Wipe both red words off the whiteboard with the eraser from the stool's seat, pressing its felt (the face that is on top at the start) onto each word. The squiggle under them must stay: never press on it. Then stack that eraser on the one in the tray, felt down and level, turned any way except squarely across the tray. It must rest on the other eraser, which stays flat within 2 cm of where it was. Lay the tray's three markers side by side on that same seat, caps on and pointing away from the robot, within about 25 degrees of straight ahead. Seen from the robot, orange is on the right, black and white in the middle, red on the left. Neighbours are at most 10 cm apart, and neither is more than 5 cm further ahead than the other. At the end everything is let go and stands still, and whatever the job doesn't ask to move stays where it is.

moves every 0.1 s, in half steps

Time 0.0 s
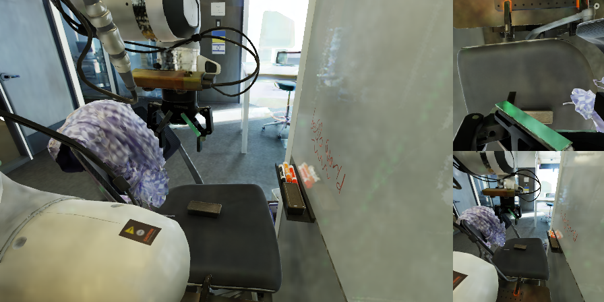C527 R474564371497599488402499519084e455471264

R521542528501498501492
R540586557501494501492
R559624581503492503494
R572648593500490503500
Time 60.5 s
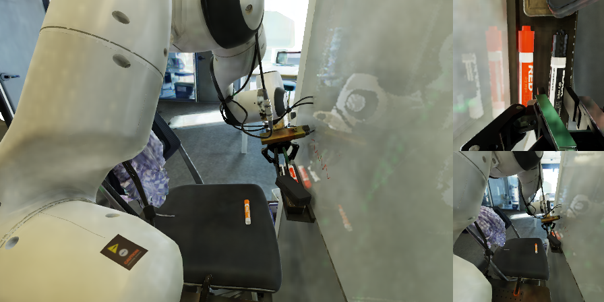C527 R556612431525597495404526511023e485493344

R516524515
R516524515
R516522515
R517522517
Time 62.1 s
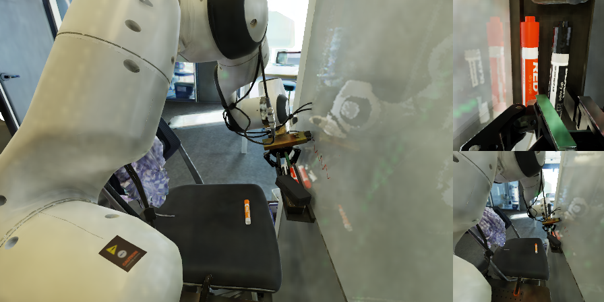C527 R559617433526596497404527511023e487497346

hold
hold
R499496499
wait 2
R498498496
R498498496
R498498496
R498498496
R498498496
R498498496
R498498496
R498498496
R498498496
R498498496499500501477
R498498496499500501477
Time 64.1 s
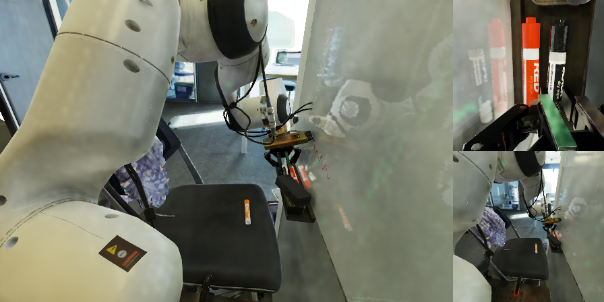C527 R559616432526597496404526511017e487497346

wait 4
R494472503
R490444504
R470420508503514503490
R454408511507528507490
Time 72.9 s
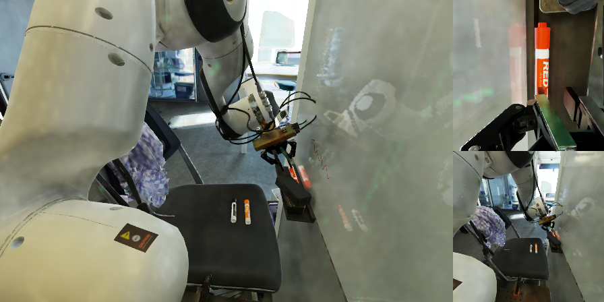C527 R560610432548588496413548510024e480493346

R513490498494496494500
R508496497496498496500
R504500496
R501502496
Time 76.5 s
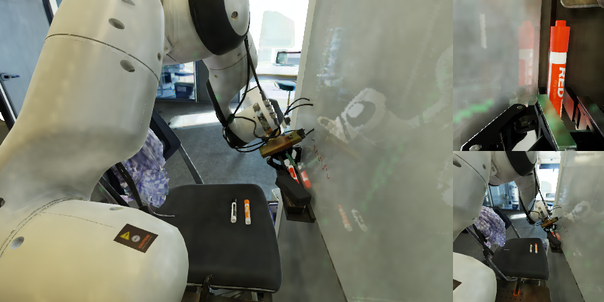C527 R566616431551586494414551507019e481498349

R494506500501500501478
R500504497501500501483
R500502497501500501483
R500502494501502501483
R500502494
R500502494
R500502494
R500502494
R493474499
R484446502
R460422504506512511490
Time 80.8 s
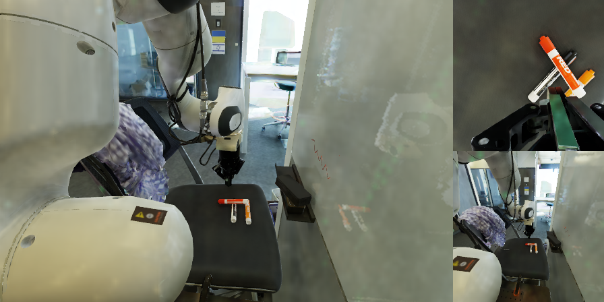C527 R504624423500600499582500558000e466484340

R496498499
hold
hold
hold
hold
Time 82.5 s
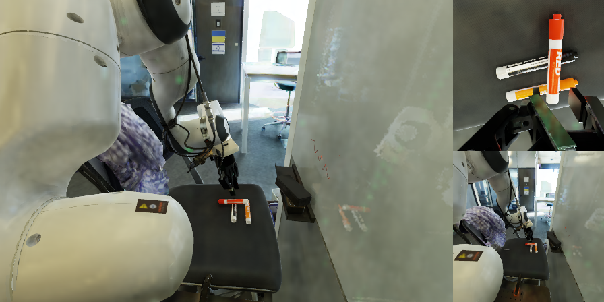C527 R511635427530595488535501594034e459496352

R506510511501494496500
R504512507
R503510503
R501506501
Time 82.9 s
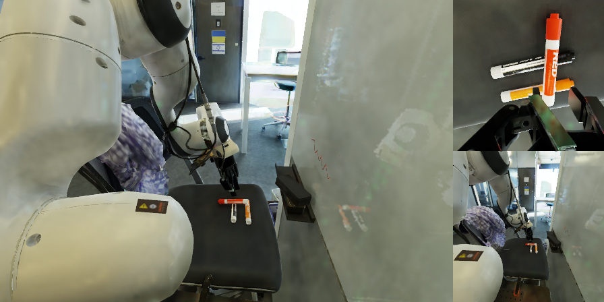C527 R512636428532594489532500595034e459497353

hold
hold
R500496500
hold
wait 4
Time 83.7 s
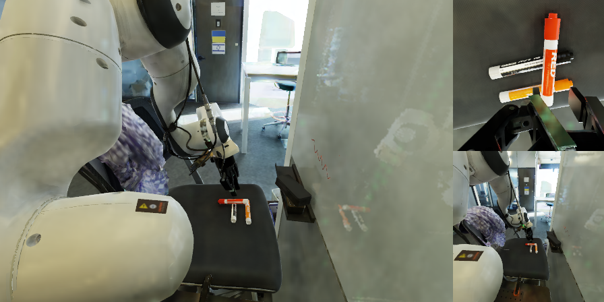C527 R512637428532594489532500595034e459497353

hold
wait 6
R504516496500500503500
R508530494502500504500
R510534493
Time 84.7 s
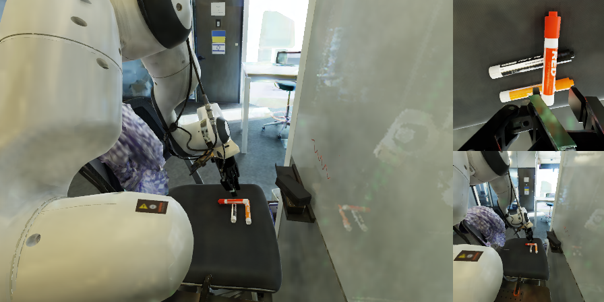C527 R513637428532594489533500594034e460497353

R510544496502500507500
R508546497502498507500
R506546500502498507500
R503538503503496506500
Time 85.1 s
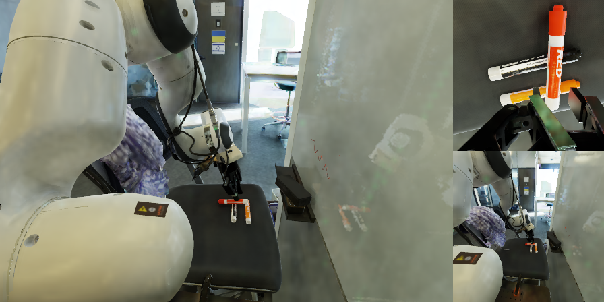C527 R515641426531594489534500594034e461499354

R502534504502496504500
R500534506502496504500
R499530504
R500532506
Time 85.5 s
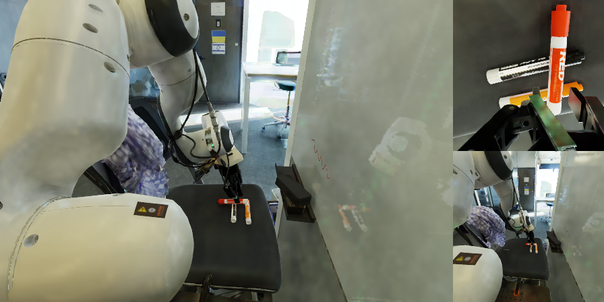C527 R515643426531594489533499594034e462500355

R503534506
R502532507
R502528507
R499524510
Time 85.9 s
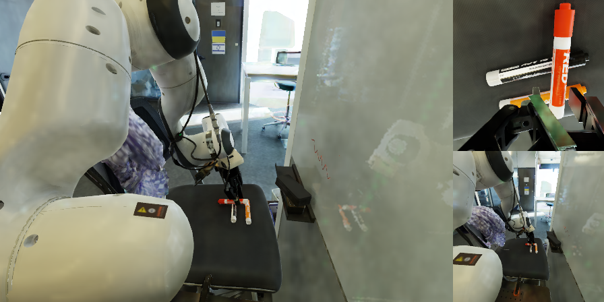C527 R516645425531594489533499594034e462501356

R499520510
R497518511
R497518511
R499516510
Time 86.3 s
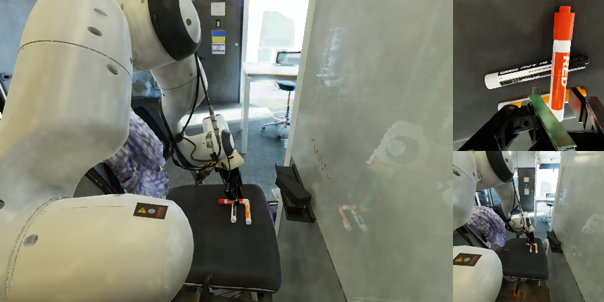C527 R515646426530595490533499594034e462502357

R502512507
R502506504
hold
hold
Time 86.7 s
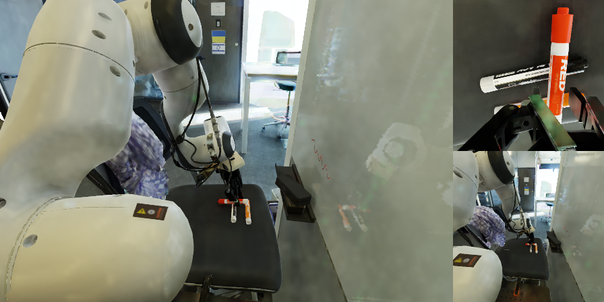C527 R516648427529595490532500595034e463503358

hold
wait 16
R498500496
hold
hold
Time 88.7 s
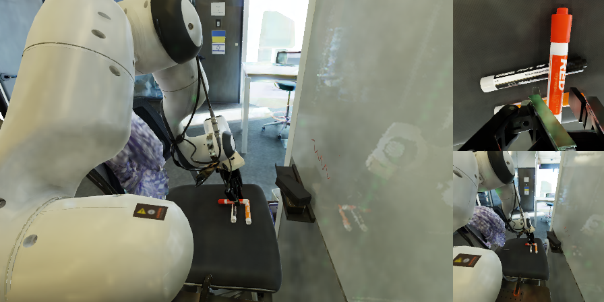C527 R516648427529595491532499595034e463503357

hold
hold
hold
R499500501500500500466
R499500501500500500466
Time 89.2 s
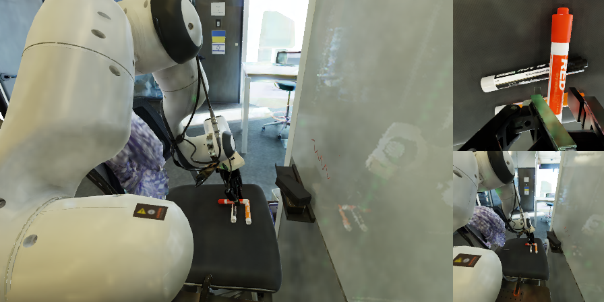C527 R515648427529595491532500595027e463503357

R500500500500500500468
R500500500500500500478
R500500500500500500483
R500500500500500500483
R500500500500500500483
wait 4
R497476500
R493452502
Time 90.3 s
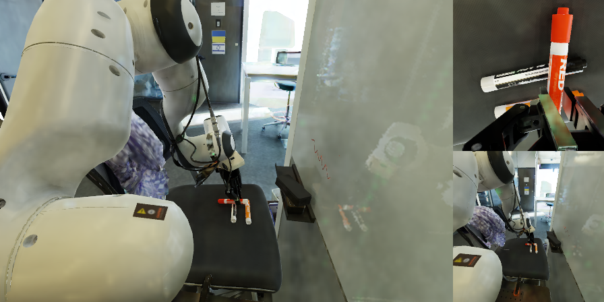C527 R515647427529595491532499595018e463503357

R480440495504524504490
R469436487507546507490
R461452477514572511490
R455468471517586511490
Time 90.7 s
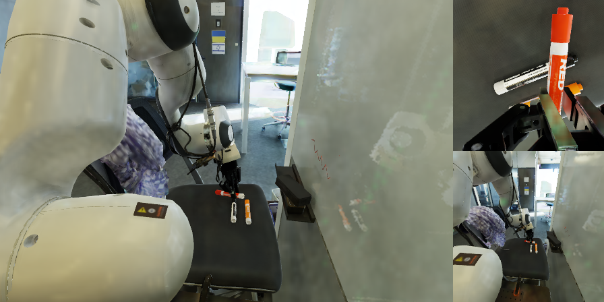C527 R510639426523597490553497585018e462497353

R455486469519596512490
R455496466519600512490
R458506466519602512490
R461512466520602511490
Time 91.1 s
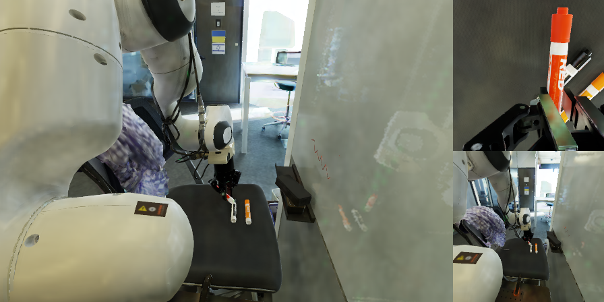C527 R502639422510599490587497550017e461494350

R464520468523602511490
R465528470524602509490
R475544477519580507490
R484556485513558504490
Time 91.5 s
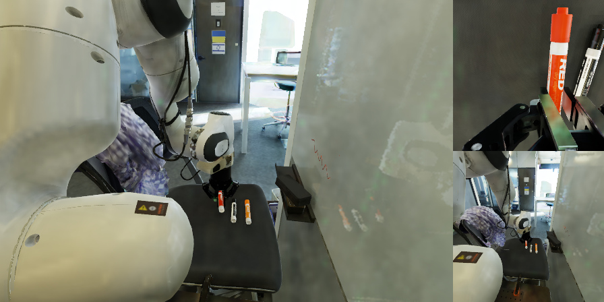C527 R496643417501600496600500506017e460493349

R496558496510534501490
R509560505507520498490
R516556510506512497490e501542537
R519550512504508496490e499542535
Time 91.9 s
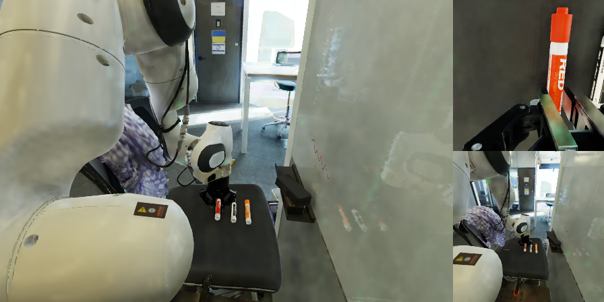C527 R495650414499600498600501496017e461495351

R516538518504504496490
R516526524
R515518525
R516514524
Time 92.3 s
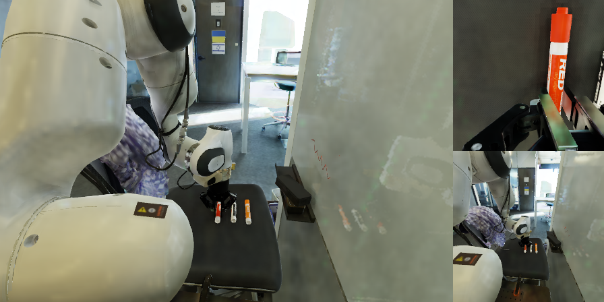C527 R495652414499600498600501494017e460497353

R516512524
R516512521
R513512518
R510512512
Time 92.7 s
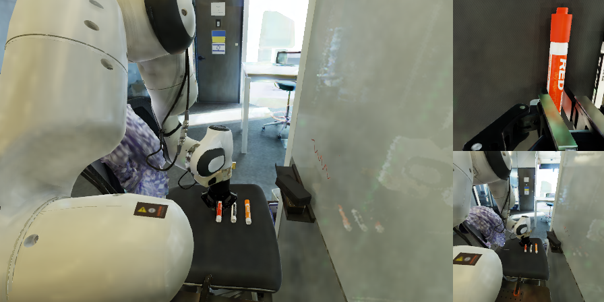C527 R496653416500600500600500494017e460498354

R507508507
R504504504
R504502501
R504502501
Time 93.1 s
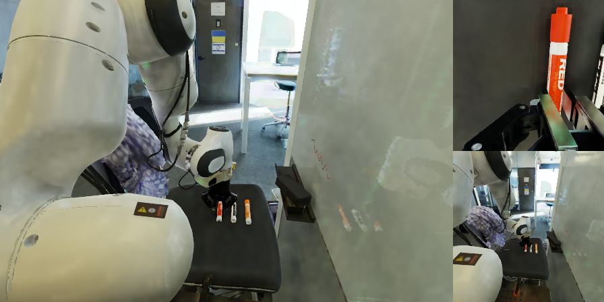C527 R496654417501600500600499495017e460499355

R504502501500500500514
R504502501500500500514
R504502501500500500514
R501500499500500500506
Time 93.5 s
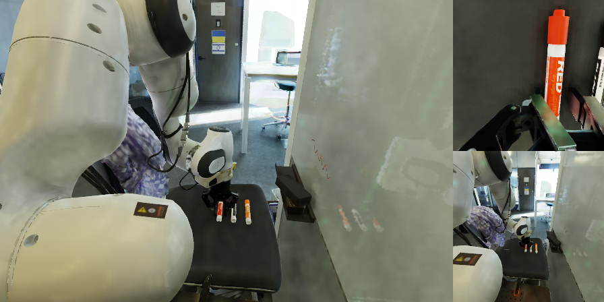C527 R497654417501600500600499495032e460499355

R498498496
R498496496
R498496496
R498496496
R498496496
R498496496
R497496497
R498464496
R498430496
R505400491
R512378481
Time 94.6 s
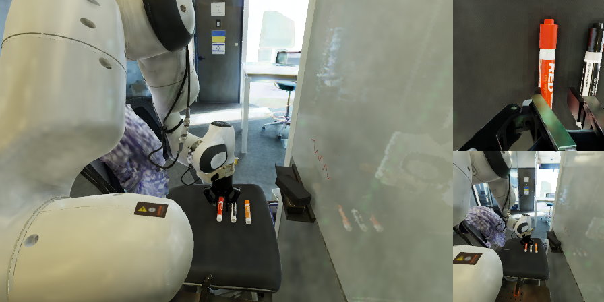C527 R498650419502600502600498495031e460497353

R519374468
R524376460494502503500
R530384454494504503500
R533388451494504503500
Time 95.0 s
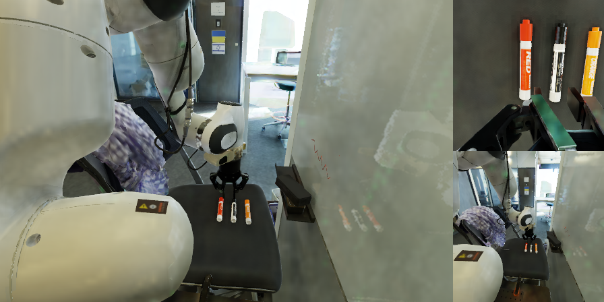C527 R506631417501600502600499496031e461487343

R517420459496502502500e494452439
R501450467494502500500e489468459
R485476475494500500500
R480492481494500500500
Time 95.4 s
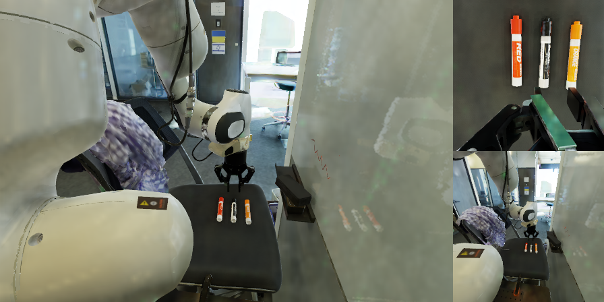C527 R508624414500600503600500495031e462482337

R485496483493500499500
R490494485494500500500
R493494487
R494494492
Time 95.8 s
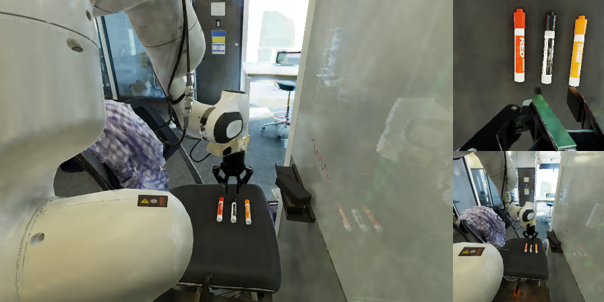C527 R507624413501600500600499495031e461482336

R496494496
R499494499
hold
hold
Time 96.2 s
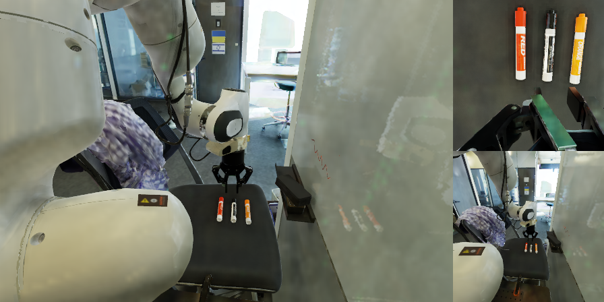C527 R507623412500600500600500495031e461481336

hold
hold
hold
hold
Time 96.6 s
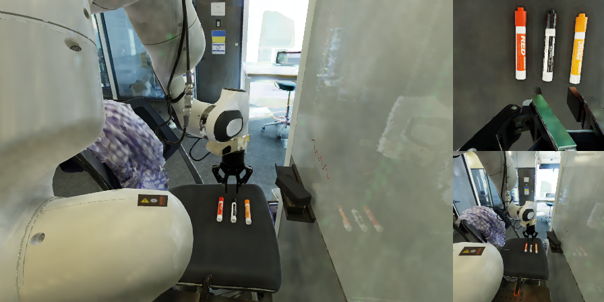C527 R507623412500600500600500495031e461481335

hold
hold
hold
hold
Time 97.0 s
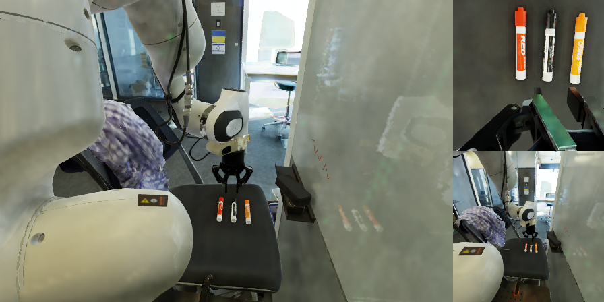C527 R507623412500600500600500495031e461481335

hold
hold
hold
hold
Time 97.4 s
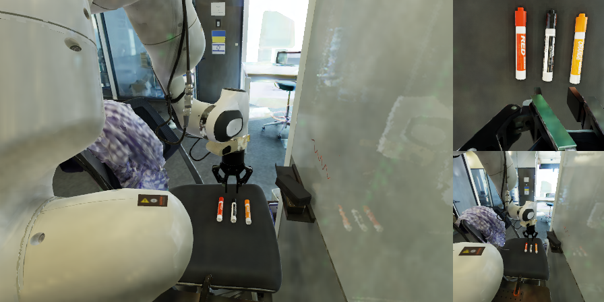C527 R507623412500600500600500495031e461481335

done
